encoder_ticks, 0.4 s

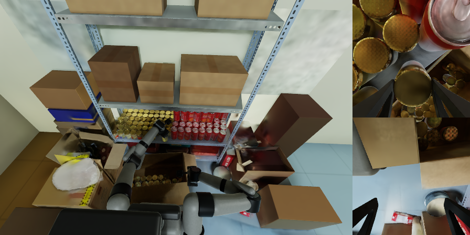R joints -54 74 -75 -142 -8 58 -57, 300 -183 -10, 1 -1 -100, 100 0 1, 89. L joints -59 1 -29 -62 6 80 -38, 618 39 88, 30 -23 -93, -61 -79 0, 49. Camera -108 -69 1038, 70 1 -72, 4 -100 2
1433,2889,1189,429,1962,2711,1398,89,1377,2062,1722,1337,2122,2955,1612,49

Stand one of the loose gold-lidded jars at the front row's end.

1433,2889,1189,429,1962,2711,1398,89,1361,2041,1725,1397,2101,2920,1593,30
